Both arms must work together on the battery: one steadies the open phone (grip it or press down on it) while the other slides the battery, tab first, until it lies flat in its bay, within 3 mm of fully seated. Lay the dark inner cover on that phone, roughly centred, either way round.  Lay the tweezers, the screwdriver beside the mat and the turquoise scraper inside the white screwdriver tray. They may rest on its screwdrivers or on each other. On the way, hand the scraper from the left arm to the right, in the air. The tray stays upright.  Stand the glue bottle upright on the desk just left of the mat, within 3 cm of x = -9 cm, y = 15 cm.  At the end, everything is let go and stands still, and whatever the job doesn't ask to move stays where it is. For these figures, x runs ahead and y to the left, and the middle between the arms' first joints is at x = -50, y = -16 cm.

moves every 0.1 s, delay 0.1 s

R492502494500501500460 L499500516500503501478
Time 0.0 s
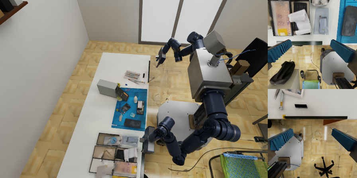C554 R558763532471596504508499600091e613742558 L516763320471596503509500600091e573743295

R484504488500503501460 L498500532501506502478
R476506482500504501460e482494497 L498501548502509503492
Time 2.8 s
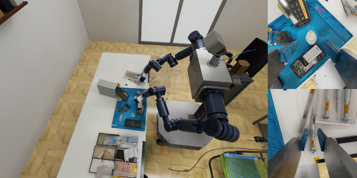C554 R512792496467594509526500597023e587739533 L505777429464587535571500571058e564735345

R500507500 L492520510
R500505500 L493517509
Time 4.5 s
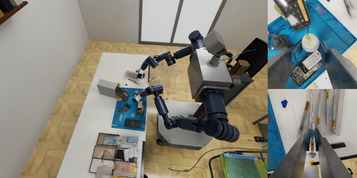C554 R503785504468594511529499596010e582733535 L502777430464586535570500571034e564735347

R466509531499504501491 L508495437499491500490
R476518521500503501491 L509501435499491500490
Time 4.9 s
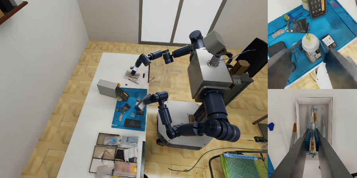C554 R491790516468594512535500594010e577729536 L506773405460586531561500579034e569744333

R499507500 L510504434500491500490e526520468
R500502500 L510504435500491499490
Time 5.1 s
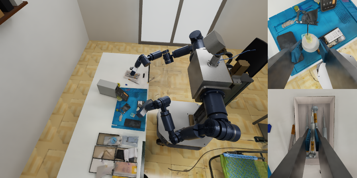C554 R490792517468594512535500594010e577729536 L508774391458586528556500583034e574748325

L509503434499491499490
L510502434499491500490
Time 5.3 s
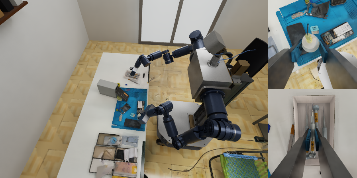C554 R490792517468594512535500594010e577729536 L510774378457587526551499586034e579751318

L510505437500492500490
L509508440500492500490
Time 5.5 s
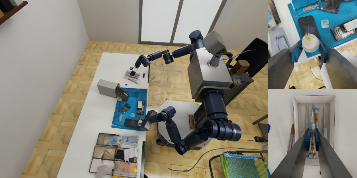C554 R490792517468594512535500594010e577729536 L512775364455587522545500590034e584753310

L506521463500495500490
L503534486
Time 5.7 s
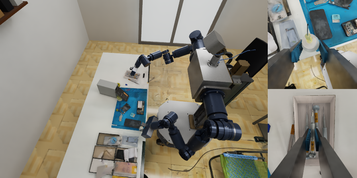C554 R490792517468594512535500594010e578729536 L514777353454586520540500592034e590754303

L502527497
L501515499
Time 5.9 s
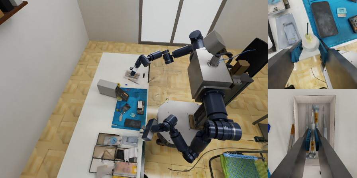C554 R490792517468594512535500594010e578729536 L515784351454587520540499592034e595755300

L500506500
hold
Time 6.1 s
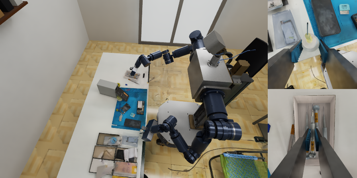C554 R490792517468594512534500594010e578729536 L515786351454586521540499592034e597755299

hold
hold
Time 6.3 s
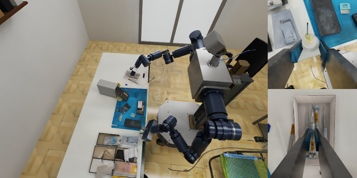C554 R490792517468594512534500594010e578729536 L515786351454586521540499592034e597756299

R500500500500500500517 L500499500500500500523
R500500500500500500517 L500500500500500500523
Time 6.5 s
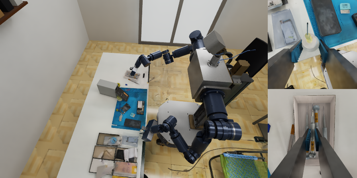C554 R490792517468594512534500594013e578729536 L515786351454586521540499592039e597756299

R501485498500500500509 L500500500500500500511
R501469496
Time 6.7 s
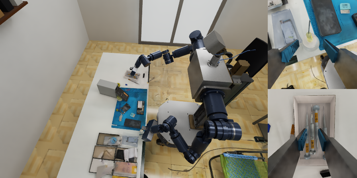C554 R490791516468594512534500594026e577729536 L515786351454586521540499592056e597756299

R505472474500489501500 L507486497
R510481453499479503500 L514473494
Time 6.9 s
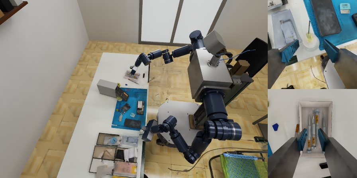C554 R491785514467594511531500595026e577728536 L515785351454587520540499592056e597756299

R513491444499477503500 L519460491
R513497442499477503500 L523454489498499497500
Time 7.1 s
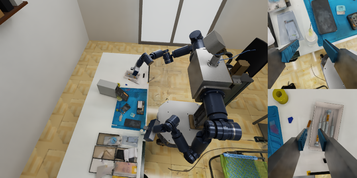C554 R493781503463593505515501599026e577729535 L519779349455587520540499592056e596756302

R508500466499486502500 L513470494500500500500
R508499466499486502500 L520479518504498497500e529469672
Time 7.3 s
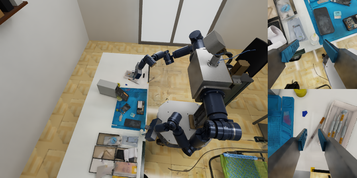C554 R496781492461592498500502600026e578730534 L519770347451585518541504591056e596756320

R511498450499479503500 L527481535503498495500e515467611
R514498439499476503500 L513491552503499496500e508484539
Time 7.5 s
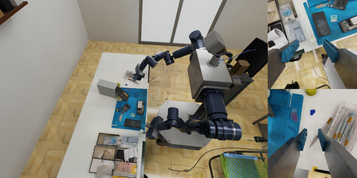C554 R497781485460592493487502599026e578731532 L522765351452586519540502591056e601752348

R514499440499477503500 L497504556500503499500
R514498440498476504500 L491515556500516500500
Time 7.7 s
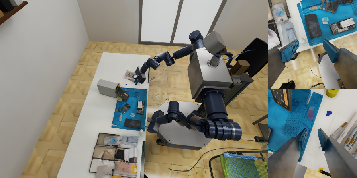C554 R500780472460591486470502595026e578731530 L523764362454586520540500592056e602749356

R514498440498476504500 L489520555500528500500e481510474
R514498440499477503500 L487523553500531500500e469512462
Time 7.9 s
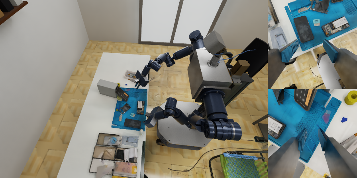C554 R504780459461589477453502588026e577731526 L521768374458587527554500584056e602749355

R514497440499476503500 L486525550500532500500
R512499441499477503500e484482486 L487525549500530500500
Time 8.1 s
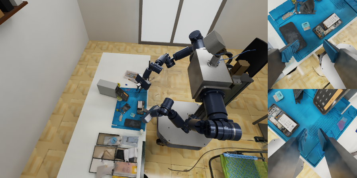C554 R507780446464588470438501578026e576730522 L519773385465587536572500569056e596751347

R511502443499478503500e482478485 L487524548500529500500e460494478
R505508460499487502500 L490522533500517500500e470496478
